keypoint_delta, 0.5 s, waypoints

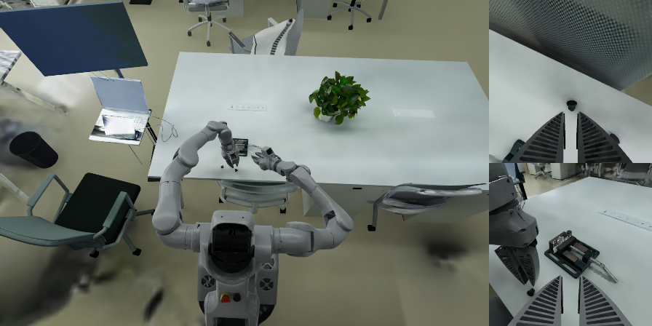R 69 1298 763, -47 62 62, 80 1 60, 24. L -55 1399 752, 14 99 -7, -91 10 -41, 18. Camera 1448, 0 88 48, 100 -1 0

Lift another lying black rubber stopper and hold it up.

R499500499502499502495499497 L500502499505499501496500497
